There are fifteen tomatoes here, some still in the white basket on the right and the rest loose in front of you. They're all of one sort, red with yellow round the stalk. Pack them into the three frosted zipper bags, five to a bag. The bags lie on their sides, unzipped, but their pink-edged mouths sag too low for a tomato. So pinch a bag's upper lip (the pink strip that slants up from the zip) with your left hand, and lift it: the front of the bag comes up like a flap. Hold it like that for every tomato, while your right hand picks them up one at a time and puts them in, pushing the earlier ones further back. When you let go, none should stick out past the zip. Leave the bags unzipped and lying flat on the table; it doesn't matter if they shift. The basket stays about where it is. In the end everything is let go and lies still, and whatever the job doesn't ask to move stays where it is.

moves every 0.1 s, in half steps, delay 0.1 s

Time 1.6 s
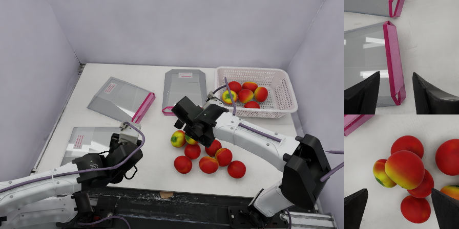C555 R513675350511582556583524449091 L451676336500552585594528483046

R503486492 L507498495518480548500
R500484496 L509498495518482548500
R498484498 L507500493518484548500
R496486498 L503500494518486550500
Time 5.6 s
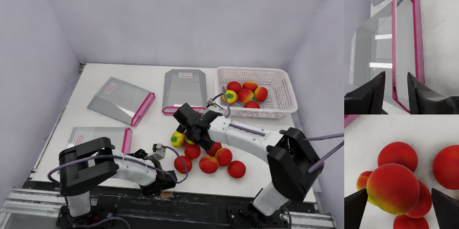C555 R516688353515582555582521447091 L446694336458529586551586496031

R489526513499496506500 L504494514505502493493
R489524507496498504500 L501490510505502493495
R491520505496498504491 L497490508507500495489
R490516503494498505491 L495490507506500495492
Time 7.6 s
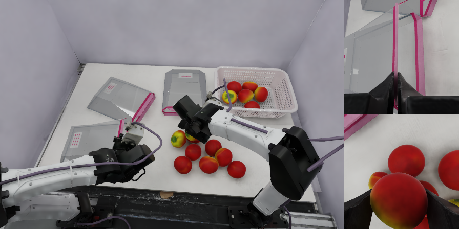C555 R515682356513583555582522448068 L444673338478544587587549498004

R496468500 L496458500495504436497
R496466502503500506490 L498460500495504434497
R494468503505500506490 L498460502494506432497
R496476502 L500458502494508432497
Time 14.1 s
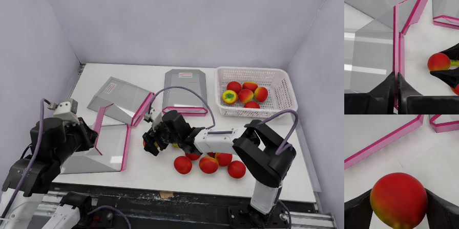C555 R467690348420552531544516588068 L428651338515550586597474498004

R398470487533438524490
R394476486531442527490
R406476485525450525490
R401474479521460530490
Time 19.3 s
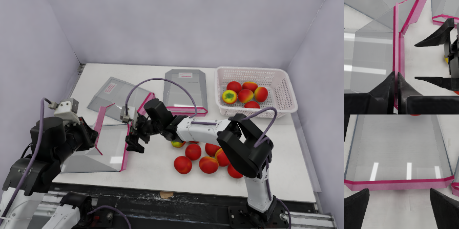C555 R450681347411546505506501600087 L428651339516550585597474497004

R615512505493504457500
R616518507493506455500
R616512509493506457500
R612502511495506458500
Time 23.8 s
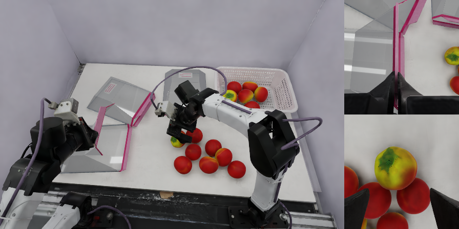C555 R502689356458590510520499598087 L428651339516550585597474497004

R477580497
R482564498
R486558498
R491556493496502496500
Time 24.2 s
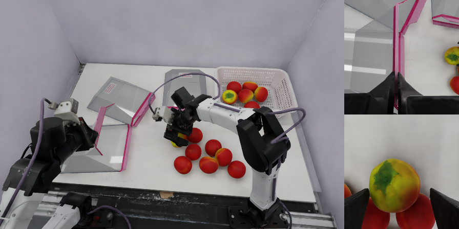C555 R499696357458590509520499598087 L428651339516550585597474497004

R495554489495502494500
R498548486493502495495
R500542486493500493495
R502538486493500493460
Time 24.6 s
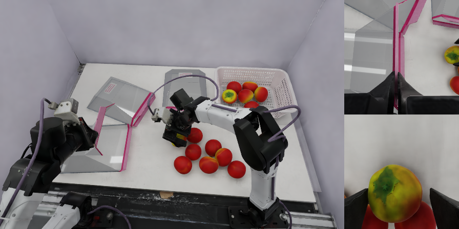C555 R498699358457590510520498598086 L428651339516550585597474497004

R502538486493502493460
R502534486493502493463
R502532486493500493466
R504506485493500493466
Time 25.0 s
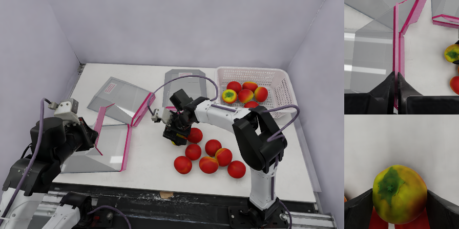C555 R497700358457590510521499598070 L428651339516550585597474497004

R507480487495500494467
R500436484496500498490
R492394483496498504490
R482376486500498514490
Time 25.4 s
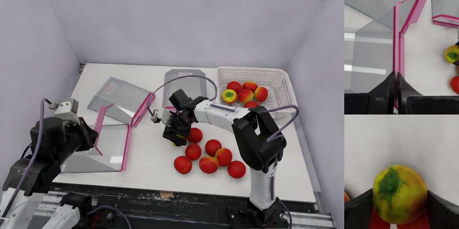C555 R498699357459591508520500598070 L428651339516550585597474497004

R474368487503496524490
R480400484502496520490
R488436483498496514490
R492464487497498508490
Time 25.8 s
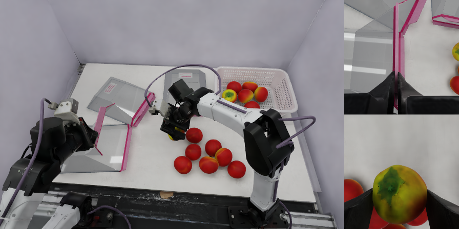C555 R495685357453588509519500598069 L428651339516550585597474497004

R495472489497498506490
R495472493499500506490
R495472494501500506490
R494472497
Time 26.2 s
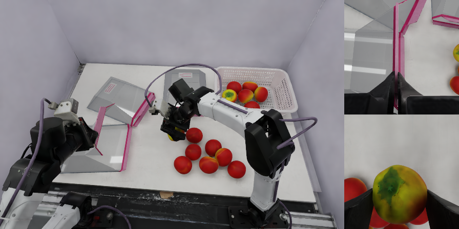C555 R495685355452588508519501598069 L428651339516550585597474497004

R494472499503500506490
R494478501
R496488500
hold
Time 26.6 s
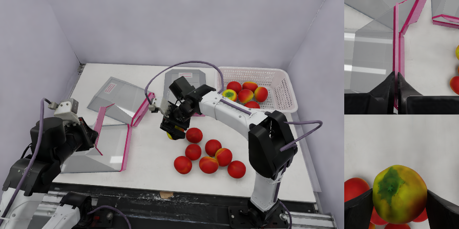C555 R494681355450586508519501598069 L428651339516550585597474497004

R502506500
R502506500
R500506500
R500506500
R500506500
R500506500
R500506500
R500506500
R502506502
R486508502501498506490
R470510499501496512490
R440516501503494526490
R415522500504492536490
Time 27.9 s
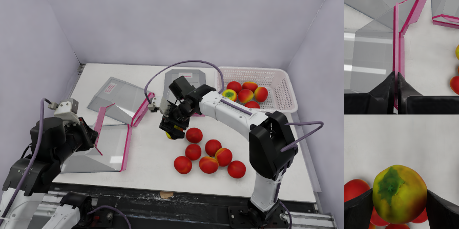C555 R493680355449585508518501598069 L428651339516550585597474497004

R427524498502492532490
R420524501502492536490
R410522506503492540490
R420526505502494536490
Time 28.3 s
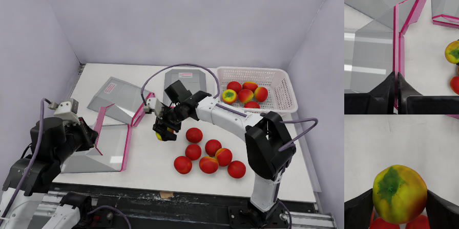C555 R482681354435576508514501599069 L428651339516550585597474497004

R412526504502492538490
R408524504505490542490
R420516505504492538490
R414518504505492540490
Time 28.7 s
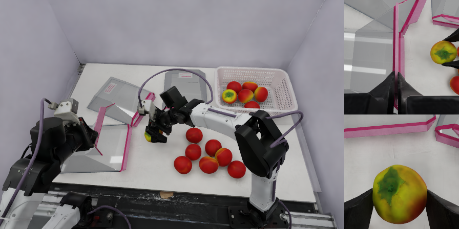C555 R471684354424564506510503599069 L428651339516550585597474497004

R408516504505492544490
R418512505507492540490
R414514504504494538490
R412510504504496538490
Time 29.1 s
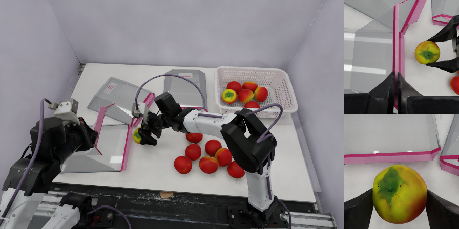C555 R459687354414551504506503600069 L428651339516550585597474497004

R404506507507496540490
R396506506507498540490
R392498510507498542490
R389484519509500543490
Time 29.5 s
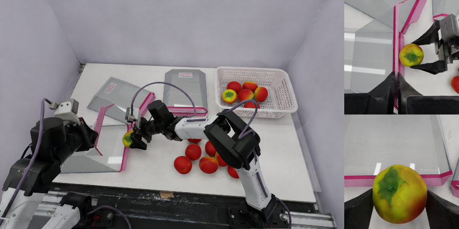C555 R447692353408540501503505600069 L428651338515550585597475497004

R393484518509502541490 L504492504
R405486517508502537490 L504492504
R419484517508504533490 L504492504
R434484518507506527490 L504492504
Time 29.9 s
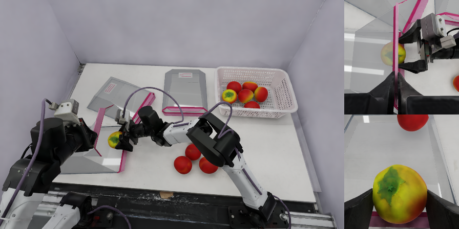C555 R432693353403525500501504600069 L428651338515551585597476498004

R456482519506508521490 L504492504
R462482520506508519490 L504492504
R466484522506508517490 L504494504
R466486524508508517490 L504494504
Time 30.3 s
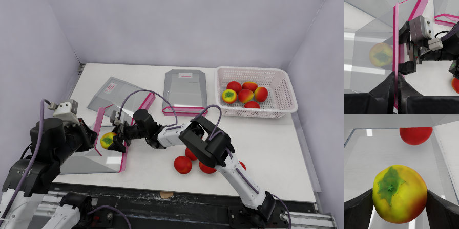C555 R425693352402519499499504600069 L428651338515550585597475498004

R470490520506508515490 L504494502
R474492517506508515490 L502496502
R476490517506508513490 L502496502
R478488519508508513490 L502496502
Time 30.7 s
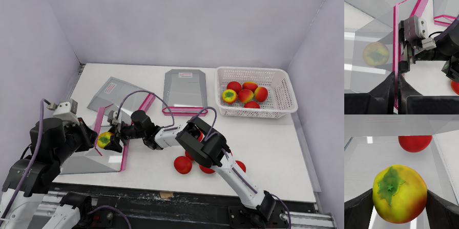C555 R421693353401514499500504600069 L428651338515550585597474499004

R482488518507508511490 L504496502
R488488519507508509490 L502496502
R492488519507508509490
R496490519507508507520
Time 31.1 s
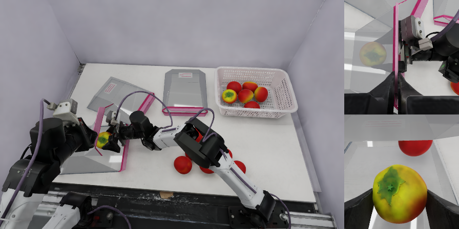C555 R419693353401513499499504600069 L428651338515550586597474499004

R498490518507508507520
R498490518507508507519
R498492518507508507500
R498492518505508507500
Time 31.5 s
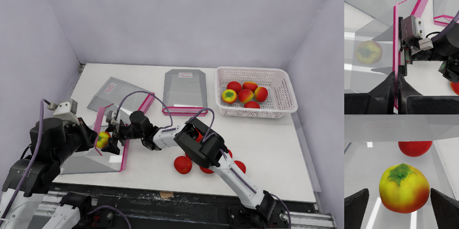C555 R419693353401512499500504600088 L428651338515550586597474499004

R498492518505508507500
R500496516505506506500
R501502512502506504500
R503506508
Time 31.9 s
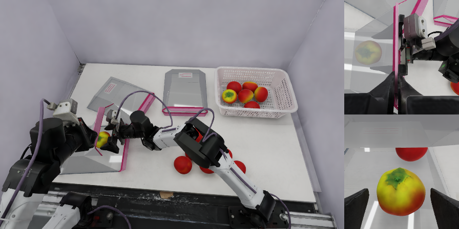C555 R419691354400510501501501600088 L428651338515550586597474499004

R503510506
R502508502
R504508502
R504506502
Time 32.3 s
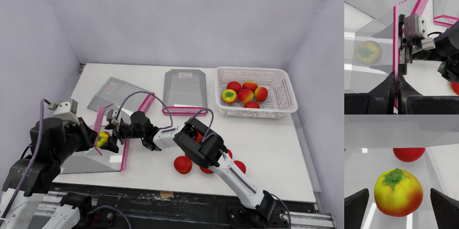C555 R419691355400508503503501600088 L428651338515550586597474498004

R502504500
R502504498
R502504498
R502504498
R502504498
R502504496
R502504498
R502504498
R502504498
R524496497499498490500
R546486497498498482500
R572474496499498474500
R585434500505498473500
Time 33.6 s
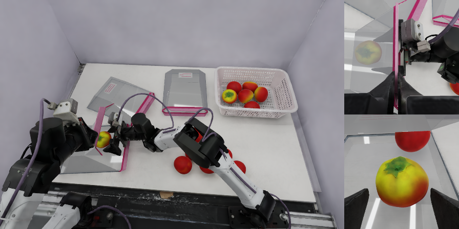C555 R422697353401516502503505600088 L428651338515550585596474498004

R589408508509498475500
R567420506510496483500 L496500500
R570442494508494479500 L496500500
R576466481503490473500
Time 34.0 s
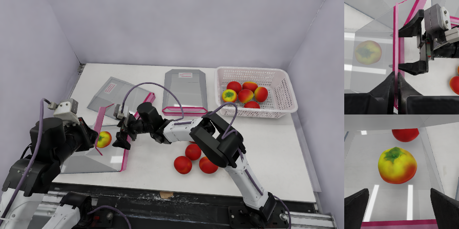C555 R433687355403525505506503600088 L428651338516550585596474497004

R594476473500490466500
R578464479503490473500
R579458471507486477500
R580468457507480477500
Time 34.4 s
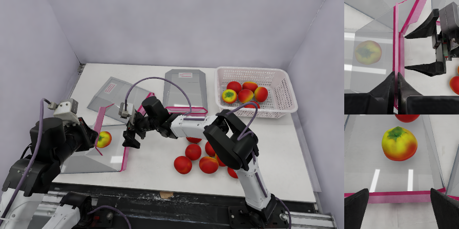C555 R444684354408540504505502600088 L428651338516550585596474497004

R592482441505476473500
R575484451504480479500
R575484447506478481500
R576486441506474481500
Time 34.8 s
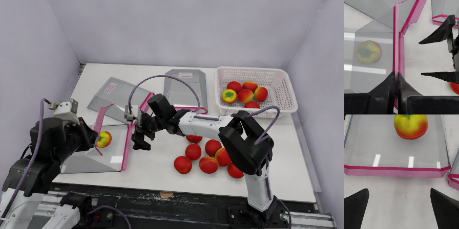C555 R455683349414550499499500600088 L428651338516550585596474497004

R585492430506470479500
R572486442506474483500
R574486443506472485500
R578490443506472483500
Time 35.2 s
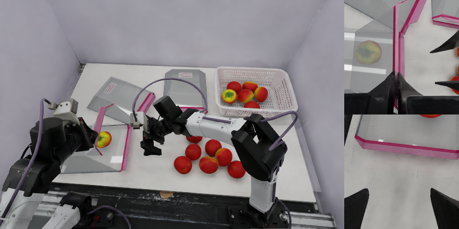C555 R464684342420559493490499599088 L428651338516550585596474497004

R592496437504468479500
R576492445502474484500
R581490453502472484500
R590494456502472484500
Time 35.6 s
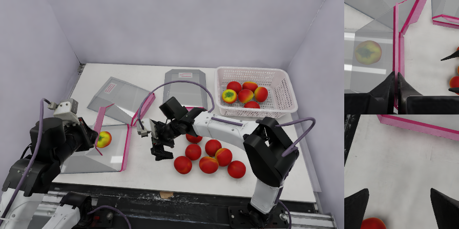C555 R475684336427567487480497598088 L428651338516550585596474497004

R604496456504470479500
R588494458502474484500
R586494464502472484500
R585496470502474484500
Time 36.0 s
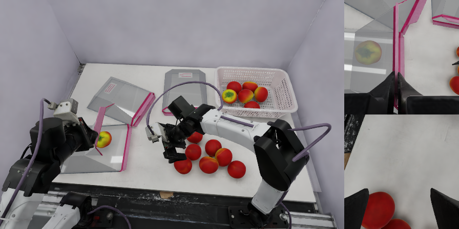C555 R485684333434573482471498596088 L428651338516550585596474497004

R588500478502476482500
R580496481502478484500
R566492478501480488500
R554488480501482490500
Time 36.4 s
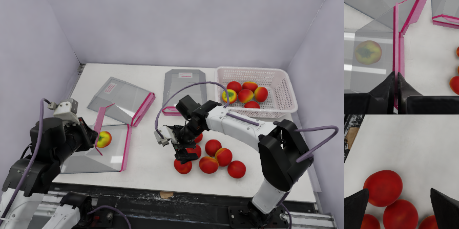C555 R497686332443578477462499593088 L428651338516550585596474497004

R547486485501484492500
R541484487501486494500
R535482490502488496500
R531480490502490498500
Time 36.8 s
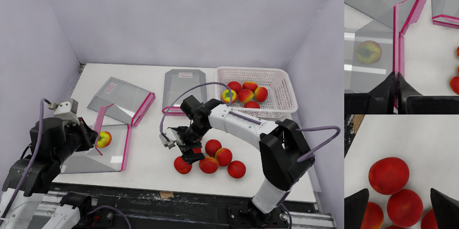C555 R502687332447581474457501590088 L428651338516550585596474497004

R529478491502490498500
R529478491502490498500
R523478491502492498500
R517476490502494500500
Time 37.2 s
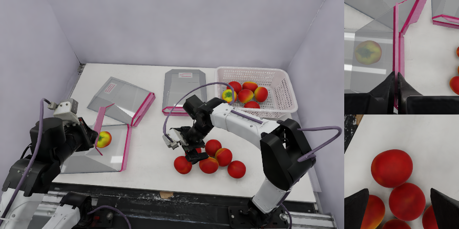C555 R505688332449582473455501589088 L428651338516550585596474497004

R511476491
R509476491
R509478491
R509478491
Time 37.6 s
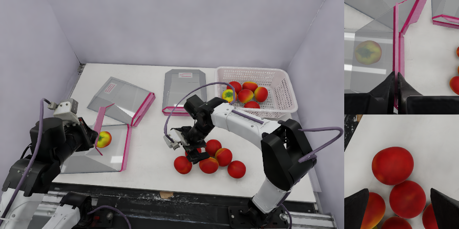C555 R506687332450583473454501589088 L428651338516550585596474497004

R507480491
R503484494
R500490498
R498496500
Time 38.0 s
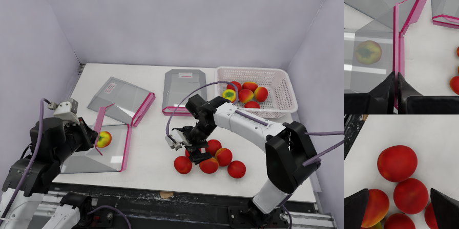C555 R508685330451583473453501588088 L428651338516550585596474497004

R496498502
R496500502
R496500500
hold
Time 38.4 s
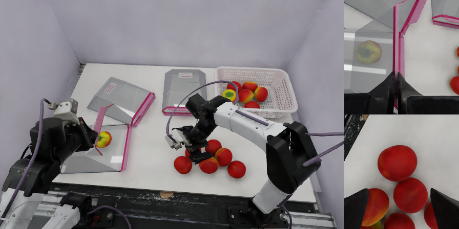C555 R508684331451583473452500588088 L428651338516550585596474497004

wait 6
R494512497
R491522491
R484544484
R481566476
R476580468
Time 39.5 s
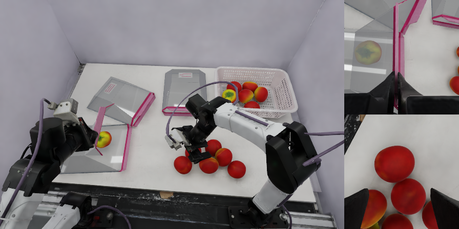C555 R507685331450583474453499588088 L428651338516550585596474497004

R471584473
R472576481
R475566489
R481552490
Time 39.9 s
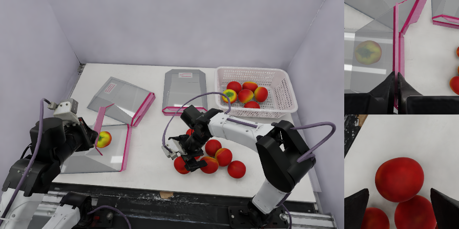C555 R504696327450582473452500588088 L428651338516550585596474497004

R485546492
R491540489
R494538487
R498532486496500496494
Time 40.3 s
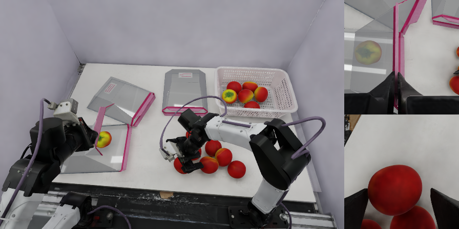C555 R501700327449582474453499588088 L428651338516550585596474497004

R500528484495500494494
R502526484495500494460
R504524483495500494460
R504522485495500494462
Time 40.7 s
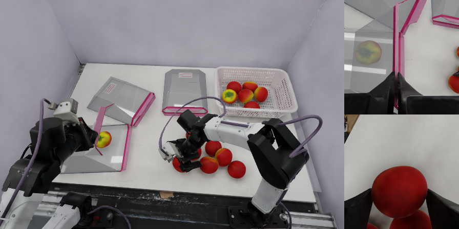C555 R500701327449582474453499588074 L428651338516550585596474497004

R506520483495500494464
R506496485495498494464
R506472485497498494464
R503428488496502498490
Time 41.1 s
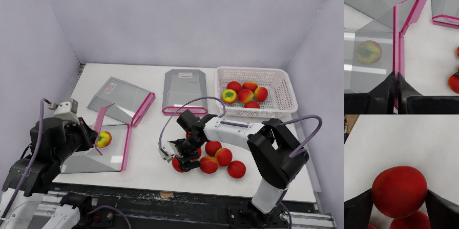C555 R500701327448582474454499589072 L428651338516550585596474497004

R494384497496506504490
R483366510499512512490
R475368513498516518490
R488414501495512513490
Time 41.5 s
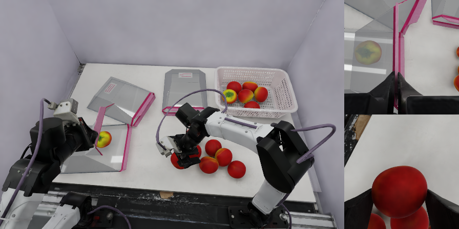C555 R498689328446581475456498590072 L428651338516550585596474497004

R499452492491508505490
R503474492494504503490
R502474496
R498474500
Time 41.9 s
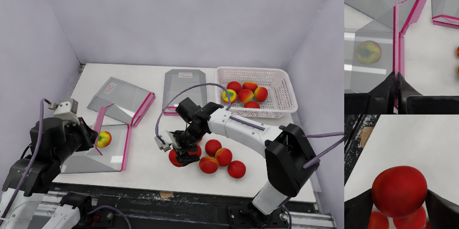C555 R497684327444579474458500591072 L428651338516550585596474497004

R498474502
R498474502
R496476504503502506490
R498484504
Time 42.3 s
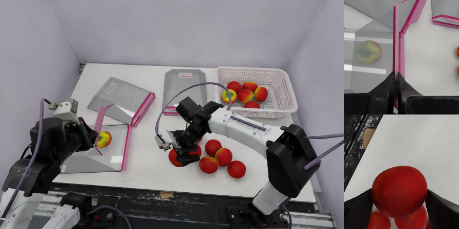C555 R497682327443578474459500591072 L428651338516550585596474497004

R500494504
R502502504
R502506502
R500504502
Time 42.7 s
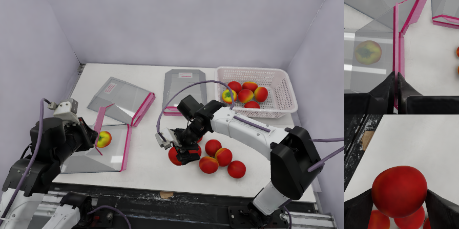C555 R497680327442577475459499591072 L428651338516550585596474497004

R500504500
R500504500
R500504500
R500504500
R500504500
R500504500
R500504500
R481506510498504504490
R464510520497510508490
R440512537496516517490
R419514549495520525490
R413510552497522527490
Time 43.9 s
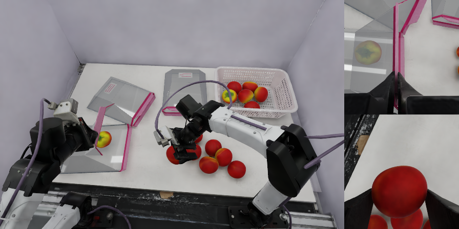C555 R495681329440576476463500593072 L428651338516550585596474497004

R406504555497524530490
R402500557498524532490
R399502554498522532490
R395504554498522532490
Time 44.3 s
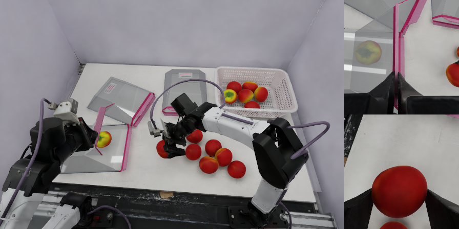C555 R484684337428568483476499597072 L428651338516550585596474497004

R391502555498524532490
R393496554500524534490
R392492557500524536490
R390488559500524538490
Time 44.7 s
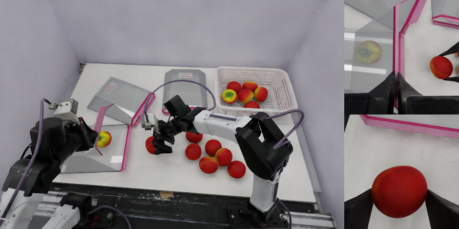C555 R473688343421560488486501599072 L428651338516550585596474497004

R392486559502524536490
R385484551504520538490
R382480546507518540490
R380478542508516539490
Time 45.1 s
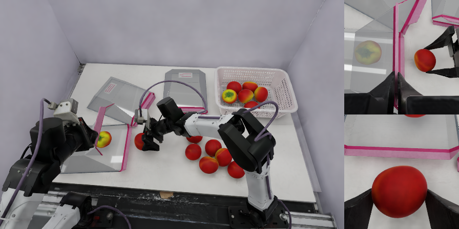C555 R461691349413550494496505600072 L428651338516550585596474497004

R380480538508514539490
R379478534510514539490
R381476530512512539490
R382480523512510539490 L504494500
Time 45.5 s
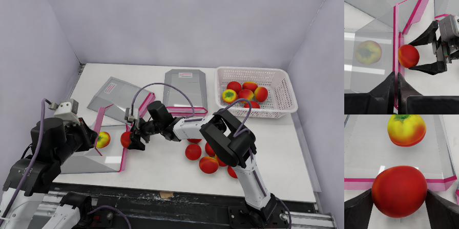C555 R444692353406535497499506600072 L427652338514550585597476498004

R389486517510510537490 L506490501
R403490515508510533490 L506490501
R425488515507512527490 L506490501501500494497
R439488515507512523490 L508488501503500494497
